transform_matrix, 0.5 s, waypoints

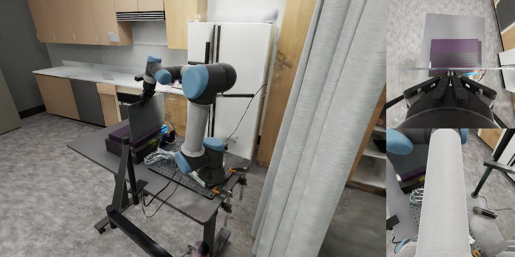R 467 179 356, 31 16 -94, 46 -89 0, 1. Camera -732 590 785, 76 -48 -44, -54 -84 0
matrix: 0.832 0.463 0.305 0.467 0.435 -0.886 0.158 0.179 0.344 0.001 -0.939 0.356; gripper: 0.001

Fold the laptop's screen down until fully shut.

matrix: 0.832 0.463 0.306 0.507 0.435 -0.886 0.158 0.199 0.345 0.002 -0.939 0.353; gripper: 0.000
